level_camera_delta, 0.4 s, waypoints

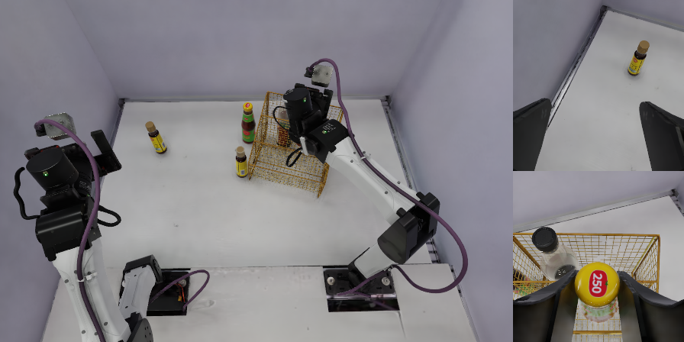R 152 621 585, 28 27 92, 96 0 -29, 34. L -395 573 385, -36 27 89, 93 0 38, 84. Camera 950, 0 86 51, 100 0 0

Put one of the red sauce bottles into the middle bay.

R512573500498506496466 L500500500500500500500
